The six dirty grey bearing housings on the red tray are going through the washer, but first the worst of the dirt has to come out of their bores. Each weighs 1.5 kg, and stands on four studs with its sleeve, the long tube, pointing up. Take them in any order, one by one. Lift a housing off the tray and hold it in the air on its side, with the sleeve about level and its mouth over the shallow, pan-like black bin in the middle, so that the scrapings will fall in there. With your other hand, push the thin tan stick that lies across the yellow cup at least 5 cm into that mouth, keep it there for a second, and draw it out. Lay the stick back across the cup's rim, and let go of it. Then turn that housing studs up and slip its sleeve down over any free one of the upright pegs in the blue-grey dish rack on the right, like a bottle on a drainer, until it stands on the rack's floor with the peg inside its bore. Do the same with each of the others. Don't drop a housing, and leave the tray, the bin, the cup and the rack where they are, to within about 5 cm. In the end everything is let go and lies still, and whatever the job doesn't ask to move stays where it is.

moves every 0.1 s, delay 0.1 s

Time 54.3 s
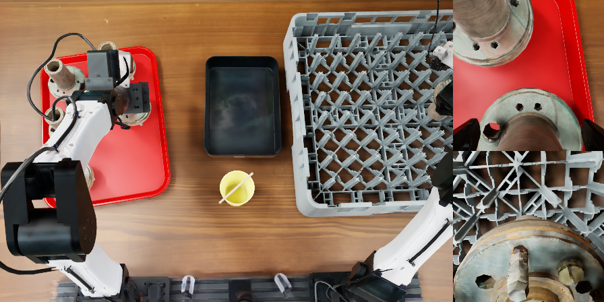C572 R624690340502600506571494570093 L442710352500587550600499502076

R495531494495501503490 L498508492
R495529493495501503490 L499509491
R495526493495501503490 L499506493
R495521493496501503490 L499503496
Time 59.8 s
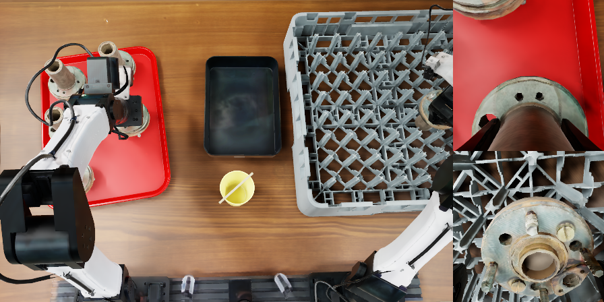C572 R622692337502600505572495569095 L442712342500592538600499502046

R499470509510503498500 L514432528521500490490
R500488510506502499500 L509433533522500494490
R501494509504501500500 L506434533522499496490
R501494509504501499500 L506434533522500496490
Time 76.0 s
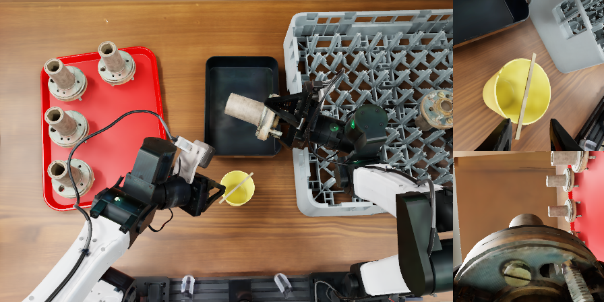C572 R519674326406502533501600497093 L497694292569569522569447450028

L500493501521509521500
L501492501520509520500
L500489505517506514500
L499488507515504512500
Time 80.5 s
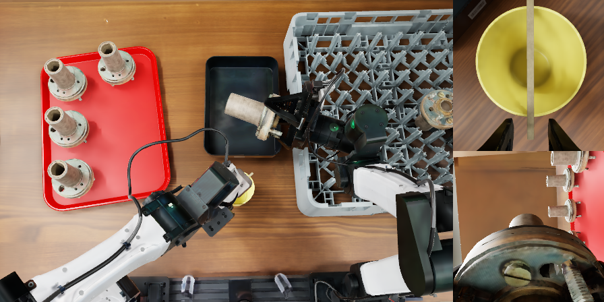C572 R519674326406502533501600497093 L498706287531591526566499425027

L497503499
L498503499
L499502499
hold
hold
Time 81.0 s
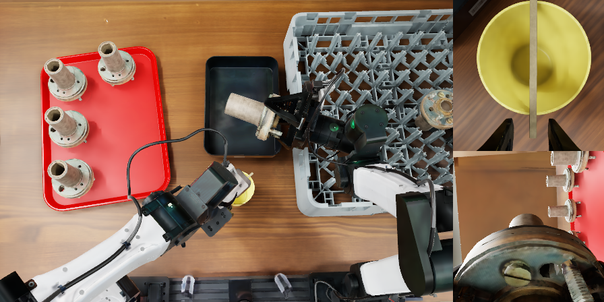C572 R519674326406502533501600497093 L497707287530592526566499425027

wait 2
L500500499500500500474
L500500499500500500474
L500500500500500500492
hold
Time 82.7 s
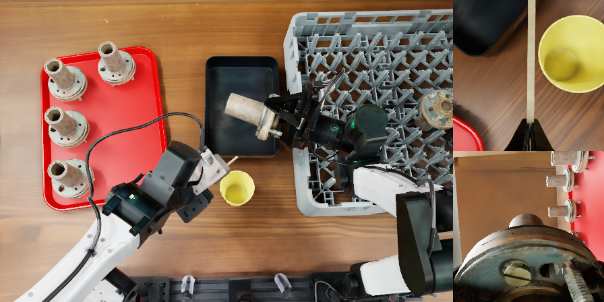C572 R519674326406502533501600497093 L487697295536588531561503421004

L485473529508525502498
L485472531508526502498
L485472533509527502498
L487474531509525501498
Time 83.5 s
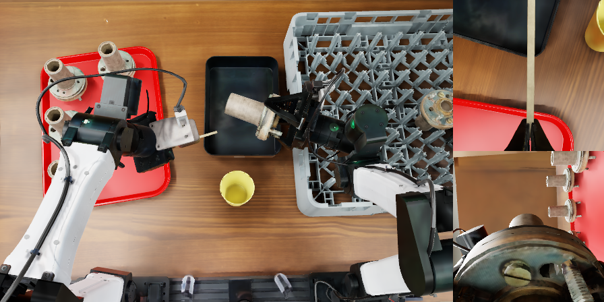C572 R519674326406502533501600497093 L472687314539590521525512404004

L496476533510525500498
L498478529509520499498
L504480531510522499498
L509479530510523499498
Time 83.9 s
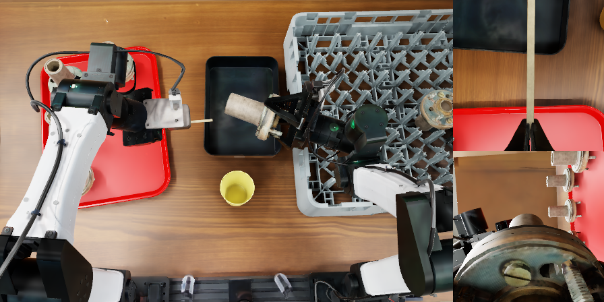C572 R519674326406502533501600497093 L470683323541589518505518402004

L508482527509519499498
L510484522508517499498
L511485519507516499498
L512485520507515498498
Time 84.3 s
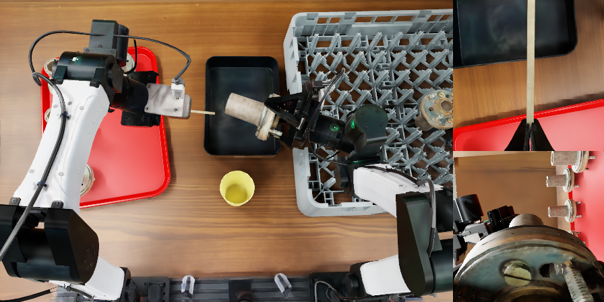C572 R519674326406502533501600497093 L471680331543589516488523404004

L513487517506514498498
L512488512505511498498
L511489510505510498498
L511489508504509498498
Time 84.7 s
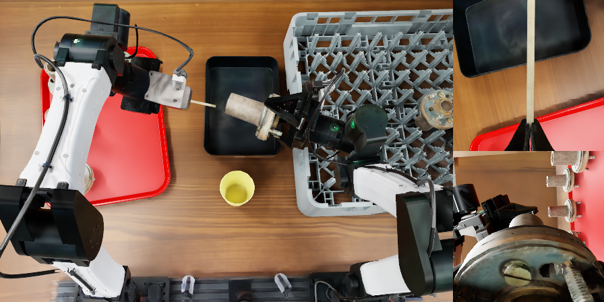C572 R519674326406502533501600497093 L472679337544588515477528407004

L512489508503509498498
L513490509503509498498
L514490509503509497498
L513491506503507497498
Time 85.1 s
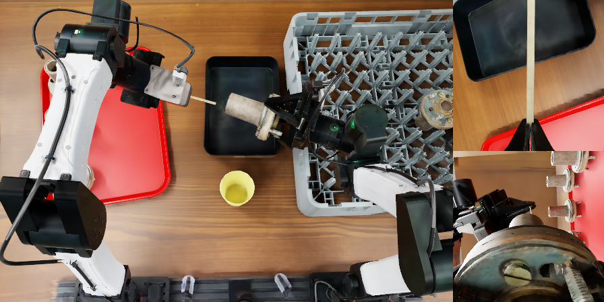C572 R519674326406502533501600497093 L473678339545588514471530409004

L512491503502505497498
L511492501501504497498
L510492501501504497498
L510493500501503498498
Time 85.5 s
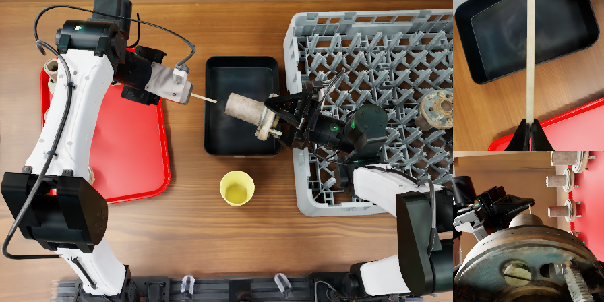C572 R519674326406502533501600497093 L473677340546588514469531410004

L510493500501503498498
L508494500501502498498
L505496500
L502498500
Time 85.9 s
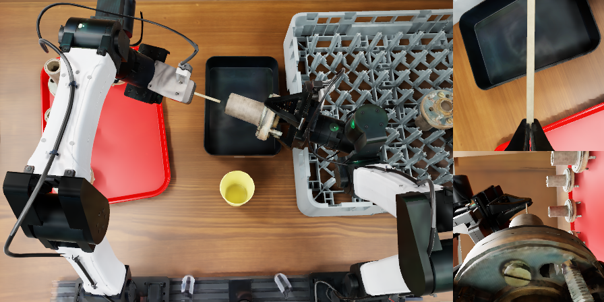C572 R519674326406502533501600497093 L476676340547587514467532411004

hold
hold
hold
hold
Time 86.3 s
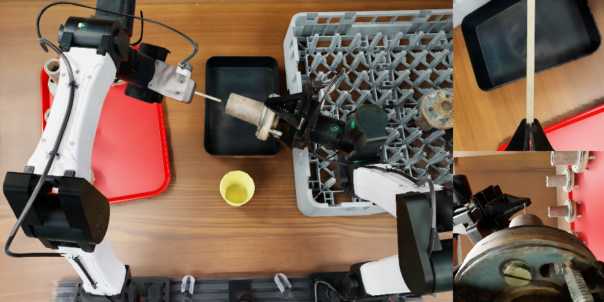C572 R519674326406502533501600497093 L476675340548587514467532411004

L507502497
L514502495
L525502490
L527503487
L519502487498496501498
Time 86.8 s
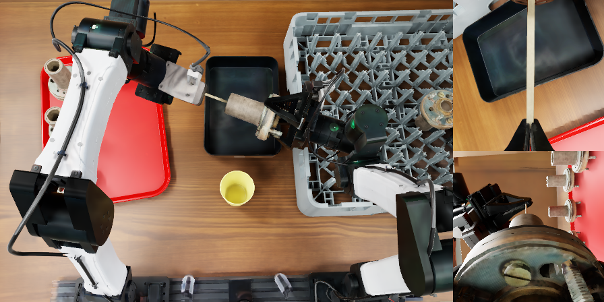C572 R519674326406502533501600497093 L483677339549586512464533412004

L513497488499495501498
L510493491501495501498
L510492490502495501498
L508493491502496501498
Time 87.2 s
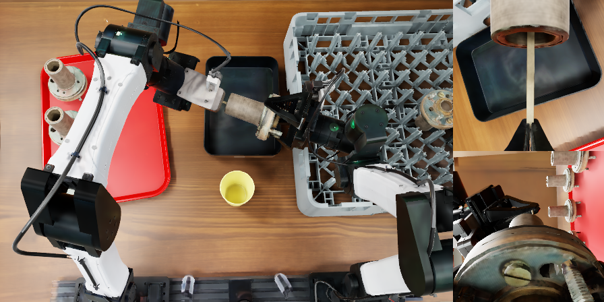C572 R519674326406502533501600497093 L490678337549586510465530412004

L504494492502496502498
L502494493502496502498
L502494493502496502498
L502494494502496501498
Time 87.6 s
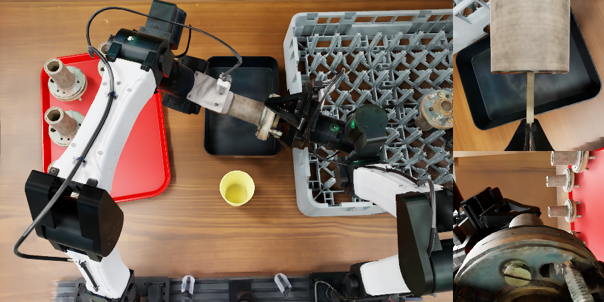C572 R519674326406502533501600497093 L494678335549587510465530411004

L502493494502496501498
L501494494502496501498
L498494495502497501498
L496493496502497501498
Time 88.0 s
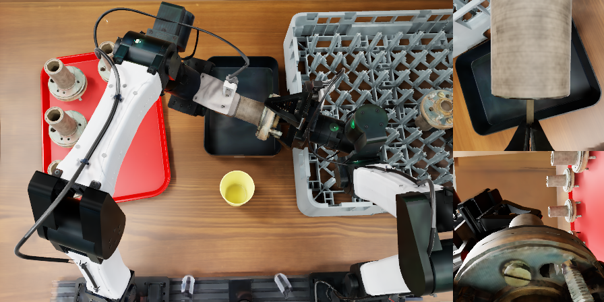C572 R519674326406502533501600497093 L496678334549587510465530411004

L494493497503497502498
L494493497503497501498
L494493497503497501498
L494493496503497501498
L495493498502497501498
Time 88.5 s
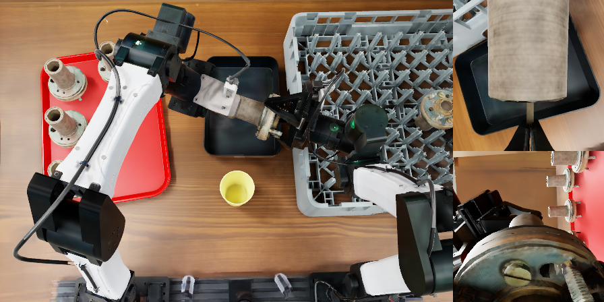C572 R519674326406502533501600497093 L496678334549587511466530411004

L497497499
L498501500
L499502500
hold
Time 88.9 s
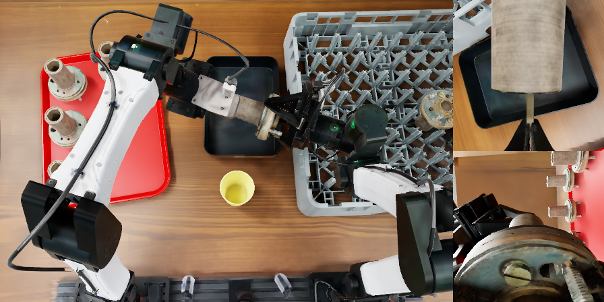C572 R519674326406502533501600497093 L495676333548587513467531411004

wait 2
L492500503
L484500506
L472499510
L461499515
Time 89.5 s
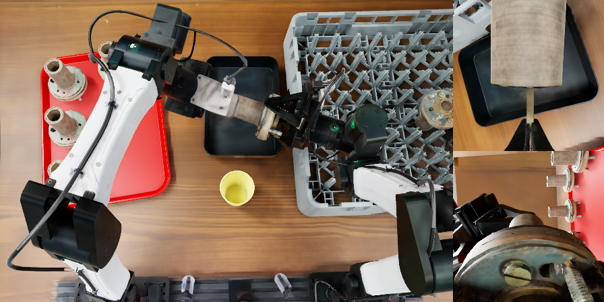C572 R519674326406502533501600497093 L493677334547587513468531410004

L464498517
L466498517502502498498
L465504513500502498498
L474506510499502498498
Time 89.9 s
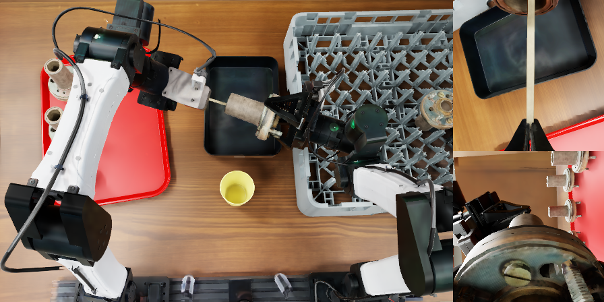C572 R519674326406502533501600497093 L480675337546588515470531410004

L482507498497495497498
L489509486495489496498
L488512474492482496498
L486506469492478496498
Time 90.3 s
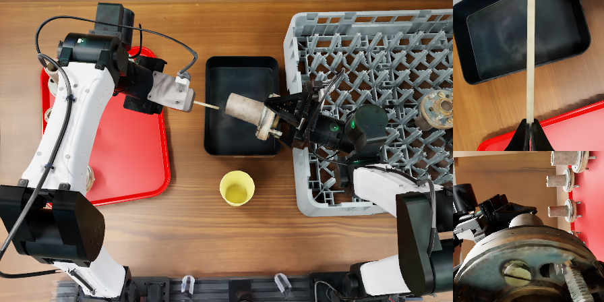C572 R519674326406502533501600497093 L474679335545588515476528407004

L491505466492475496498
L495510465491474496498
L502515464490474496498
L508517464490474496498
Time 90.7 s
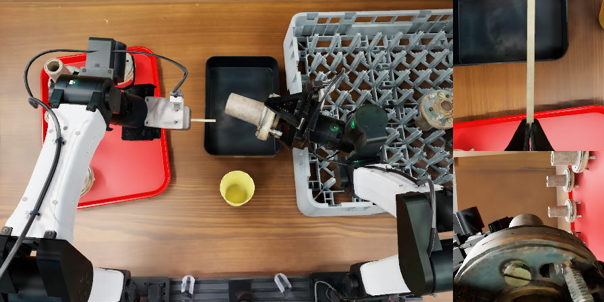C572 R519674326406502533501600497093 L471681323544587521499524403004

L516517465490475495498
L519517465490474495498
L513513476491479496498
L514514477491480496498
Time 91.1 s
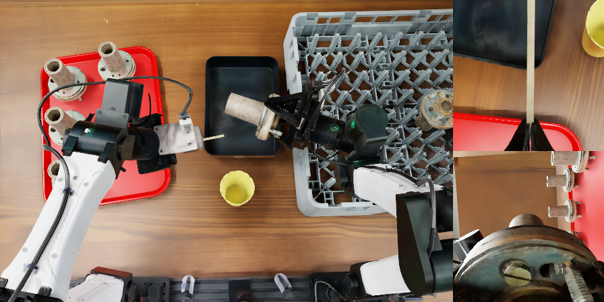C572 R519674326406502533501600497093 L477686311543587525521517404004

L517515477492480496498
L518516475492482497498
L519515475492480497498
L520517475493479497498
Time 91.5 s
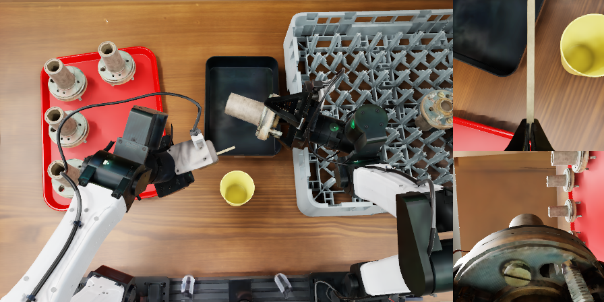C572 R519674326406502533501600497093 L484690302543586527536511408004

L519517475492479498498
L515516478493479498498
L511514484494480499498
L508512487495483499498
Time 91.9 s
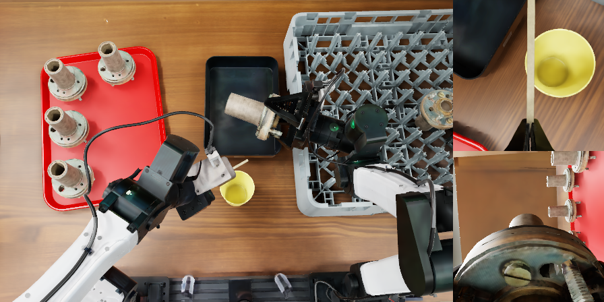C572 R519674326406502533501600497093 L492694293542586529550505413004

L506510491496485500498
L505509493497487500498
L503507496498490500498
L502506497499492501498
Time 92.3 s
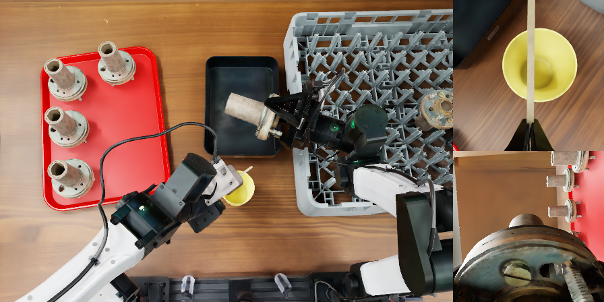C572 R519674326406502533501600497093 L495697289540586530559500419004

L502505498499493501498
L502506497499494501498
L502506497499494501498
L502506496499494501498
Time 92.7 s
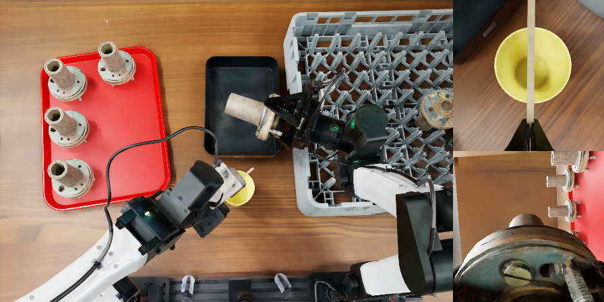C572 R519674326406502533501600497093 L497698287539587531564499423004

L501504499500495501498
L499503501500497501498
L498503502
L498503502
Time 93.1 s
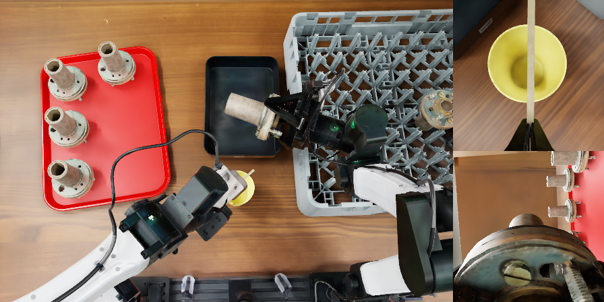C572 R519674326406502533501600497093 L498698286539587531566498425004

L499503502
L499502502
L499502502
L499503501
L499502501
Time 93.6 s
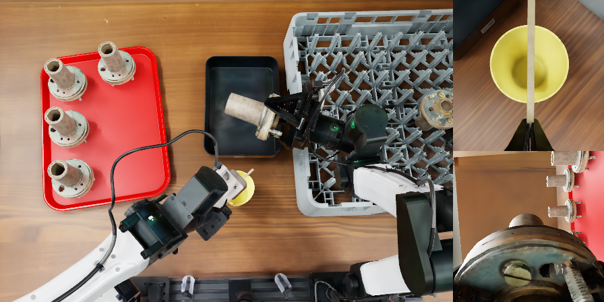C572 R519674326406502533501600497093 L497698286538587532567498425004

L500502500
L500502500
hold
hold
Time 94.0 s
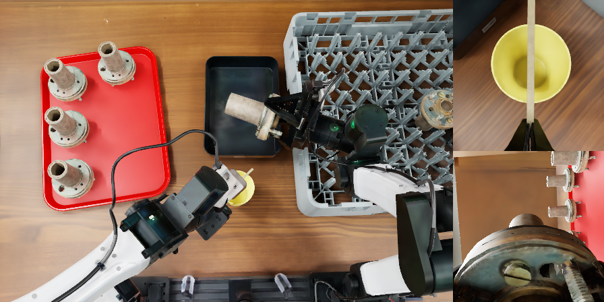C572 R519674326406502533501600497093 L497699286538587532567499426004

hold
hold
L501506500499500502498
L501510501498500503498
L501511501497500503498
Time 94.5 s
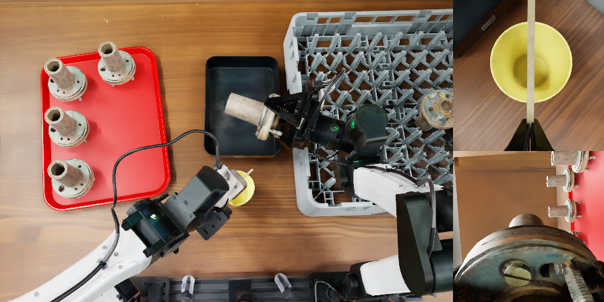C572 R519674326406502533501600497093 L497700286536588531567499426004

L501509501498500503498
L501508501498500502498
L502506502498500502498
L502506502
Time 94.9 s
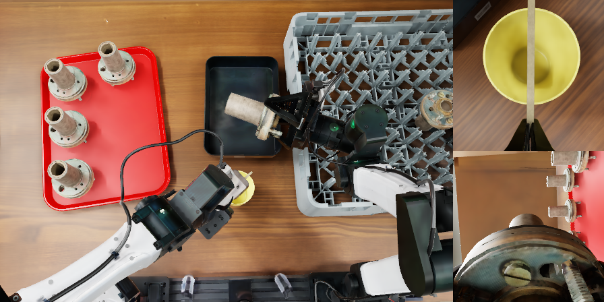C572 R519674326406502533501600497093 L497704286533590528567499426004

L503505502498500502498
L503503502
L503500502
L503496503
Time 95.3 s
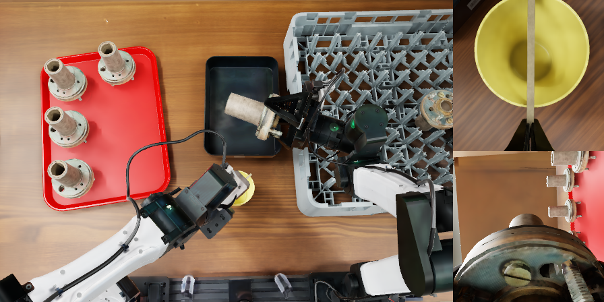C572 R519674326406502533501600497093 L497707286530592526567499426004

L503496503
L503496503
L503496503
L503496503
L503496503
L503496502
L502496502
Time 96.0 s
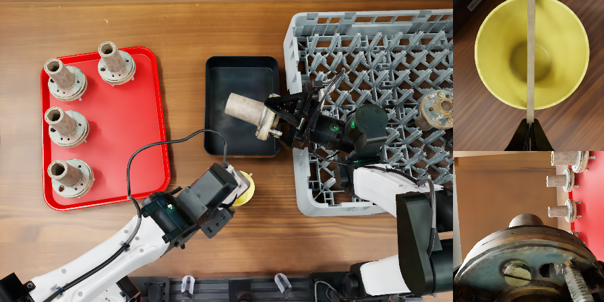C572 R519674326406502533501600497093 L497707286530592526567499426004

L502497501
L501498500
hold
hold
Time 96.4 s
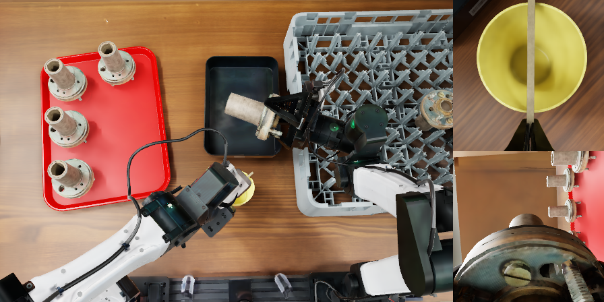C572 R519674326406502533501600497093 L498706287530592526567499426004

L500499500500500500520
L500499500500500500520
L500499500500500500513
hold
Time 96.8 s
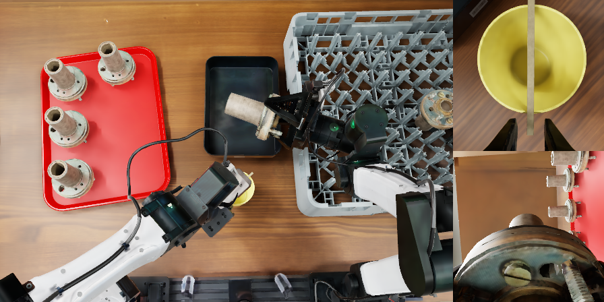C572 R519674326406502533501600497093 L498706287531591526567499426022

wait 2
L496492496
L493484494
R505500500502502496490 L488474505501497499540
R510500499504503493490 L484468517503494497540
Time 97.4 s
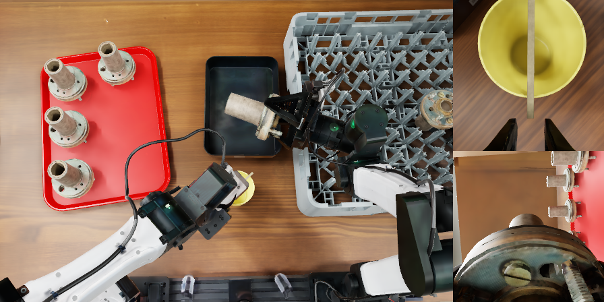C572 R519674326406502533501600496093 L496704285528593524567499426032

R510497499507503492490 L484473520503493497533
R513492500513503490490 L482480525503493498515
R515491499514503488490 L480484529502493498508
R515490498515501486490 L478485534502492499500
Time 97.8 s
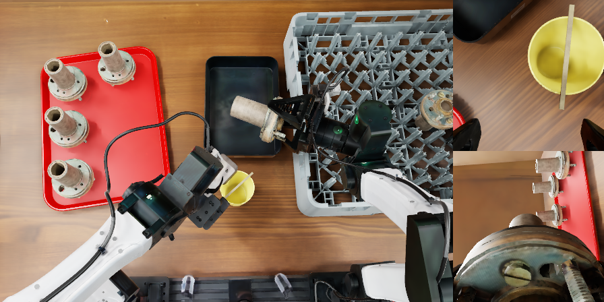C572 R523677325408512538510599492093 L490696292527591530574500433075

R510486499516499490490 L486491523500495499500
R508481500518496490490 L486494522499496500500
R508480498516495490490 L482493526499494499500
R510481495516494488490 L478490533500492499500
